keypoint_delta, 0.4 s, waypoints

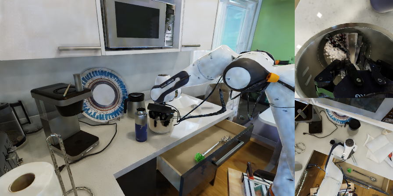R 69 515 857, -7 100 5, -96 -8 28, 35. Camera 551, 0 36 93, 100 0 0

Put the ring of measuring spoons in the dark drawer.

R501499498495499502503499499
